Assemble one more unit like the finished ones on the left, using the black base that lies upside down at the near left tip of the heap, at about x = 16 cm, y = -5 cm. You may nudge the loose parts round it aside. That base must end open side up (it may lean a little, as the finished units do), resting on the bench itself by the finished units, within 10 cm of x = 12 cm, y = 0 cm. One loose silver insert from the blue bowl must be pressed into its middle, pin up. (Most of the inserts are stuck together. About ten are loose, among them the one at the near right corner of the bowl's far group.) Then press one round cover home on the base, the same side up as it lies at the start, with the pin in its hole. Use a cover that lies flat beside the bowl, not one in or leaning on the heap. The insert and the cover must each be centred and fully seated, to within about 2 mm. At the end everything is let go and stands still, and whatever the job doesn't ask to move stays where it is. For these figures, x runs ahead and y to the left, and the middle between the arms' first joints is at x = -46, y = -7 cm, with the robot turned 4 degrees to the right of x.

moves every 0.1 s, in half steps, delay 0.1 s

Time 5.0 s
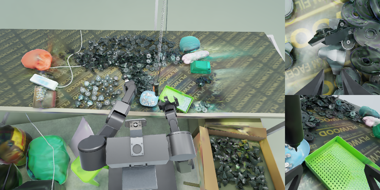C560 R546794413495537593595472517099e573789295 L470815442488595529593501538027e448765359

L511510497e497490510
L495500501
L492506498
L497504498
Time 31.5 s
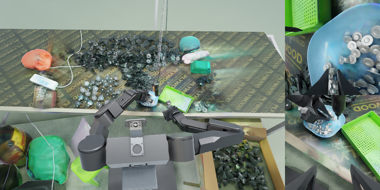C560 R541789387464567565587499549054e625733332 L515814427560573532460562432013e432758364

L501504505
L501504503
hold
hold
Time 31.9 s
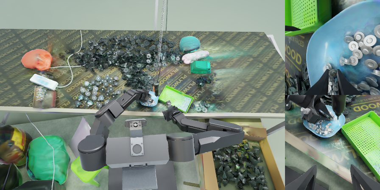C560 R541789387464567565587499549054e625733332 L516815428560573532460562432013e433758365

hold
L500500500500500500493
L500500500500500500493
hold
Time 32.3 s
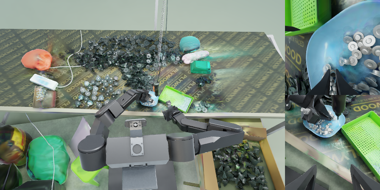C560 R541789387464567565587499549054e625733332 L516815428560573532460562432007e433758365

hold
hold
hold
L500500500500500500506
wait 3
L501498498
L502498497
L505496496
L505498496
L502490492
L500482488
L480454491497496498500
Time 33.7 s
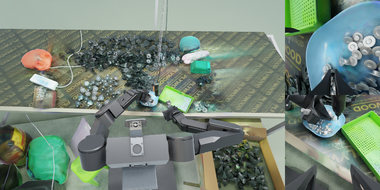C560 R541789387464567565587499549054e625733332 L516814427559574532459562433006e432758364

L459434495490488497500
L436446514489476496500
L431468520486468496500
L437490512480468498500
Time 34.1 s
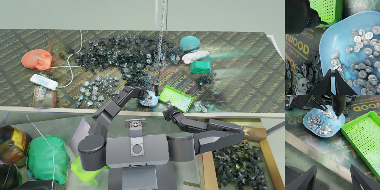C560 R541789387464567565587499549054e625733332 L510804428555576533467557424006e428759363

L441502505477468496500
L441512503474466497500
L442514504474466497500
L451512502475468495500
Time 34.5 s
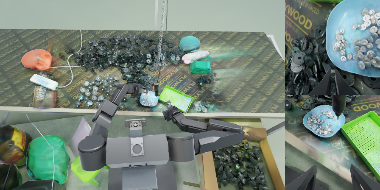C560 R541789387464567565587499549054e625733332 L497801432547581535486546412006e427762360

L459510499476468493500
L459512499475468495500
L456514500473468494500
L456512500473468494500e504512489
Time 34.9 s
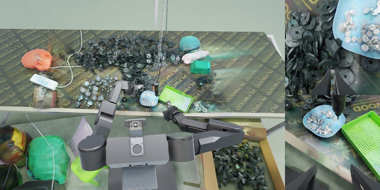C560 R541789387464567565587499549054e625733332 L487800435539586533508532406006e429766357

L454514499475468495500e499510490
L445514503477468500500
L449506505477466496500
L455506506478468494500
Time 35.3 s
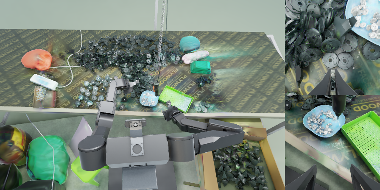C560 R541789387464567565587499549054e625733332 L476801436532591527531517406006e430767356

L459506507478470494500
L474502506486482496500
L480502507493490496500
L477508508493488496500e477490503
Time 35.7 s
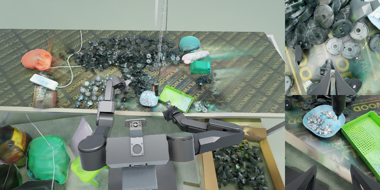C560 R541789387464567565587499549054e625733332 L469802437529593521546505412006e431767356

L470514504492488498500e473490503
L457516503495492504500
L456512505495490501500
L463508504495492501500
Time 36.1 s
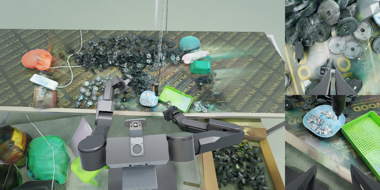C560 R541789387464567565587499549054e625733332 L467804438529594518552501414006e429766357

L472504505
L475506504
L476512502
L477516500
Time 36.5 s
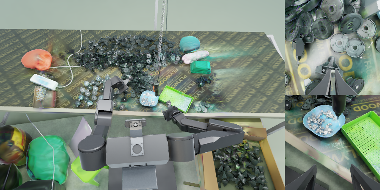C560 R541789387464567565587499549054e625733332 L466805438530594518553499415006e428765358

L475514499
L475510499
L477506500
L477504500
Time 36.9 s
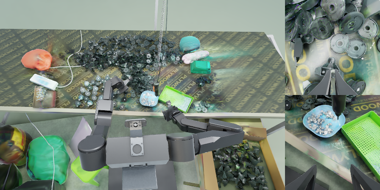C560 R541789387464567565587499549054e625733332 L466807438530594517553499415006e428765358

L477504500
L477504500
L483502502
L493500500
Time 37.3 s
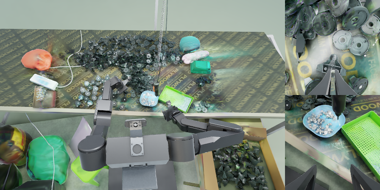C560 R541789387464567565587499549054e625733332 L464807438529594517554499416006e427765357

hold
hold
L502512504
L508526507
L504530500
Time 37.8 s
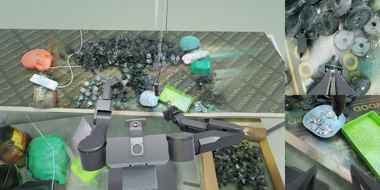C560 R541789387464567565587499549054e625733332 L464808439529594519554500416006e427764358

L503526495
L500518496
L499514497
L498512499
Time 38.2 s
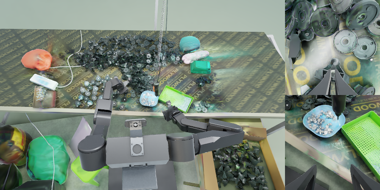C560 R541789387464567565587499549054e625733332 L465813439529594518554499416006e427763359

L498512499
L495516493
L493522484495500501500
L489538471491498504500
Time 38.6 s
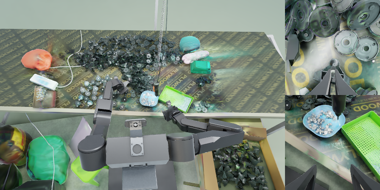C560 R541789387464567565587499549054e625733332 L465814439529594518554499416006e427763359

L487548462488498505500
L488556456488500505500
L489564452486500504500
L489560455486500504500
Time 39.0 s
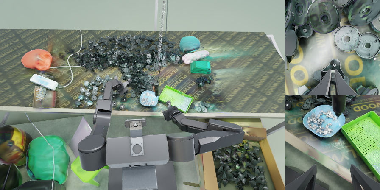C560 R541789387464567565587499549054e625733332 L464815439528594517554499416006e426763358

L489560455486500504500
L489560455486500504500
L489560455486500504500
L495542469490500501500
L500522484496500500500
L505508496498498499500
L508494507501498498500
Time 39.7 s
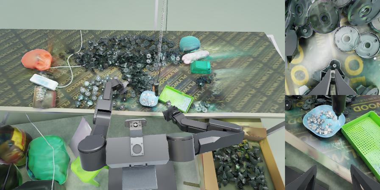C560 R541789387464567565587499549054e625733332 L464814439528594518554500416006e426763358

L510486503
L508482498
L512484500
L515490502501502494500
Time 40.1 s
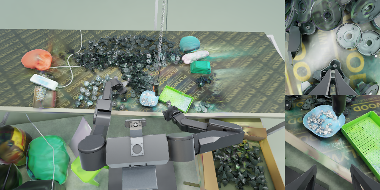C560 R541789387464567565587499549054e625733332 L462813439526595517555500417006e426763358

L514496499
L513496501
L513494501
L512494500
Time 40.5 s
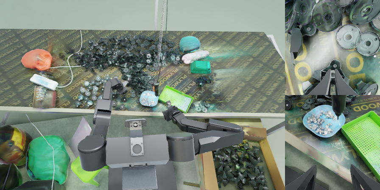C560 R541789387464567565587499549054e625733332 L463813439527595518555500416006e426763358

L509496501
L507498500
L507498500
L505498499
L505500499
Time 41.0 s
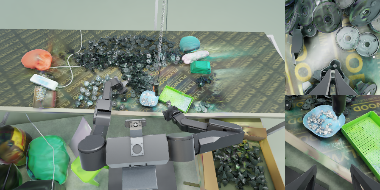C560 R541789387464567565587499549054e625733332 L463812439528594518555499416006e426763358

L505502499
L505502499
L503502499
hold
hold
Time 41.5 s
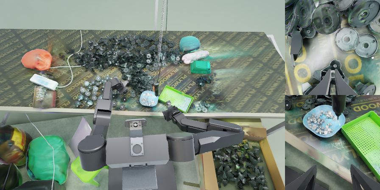C560 R541789387464567565587499549054e625733332 L463812439529594518555499416006e426763358

hold
L500506500
L500512500
L498514499
L498510496
L496504500
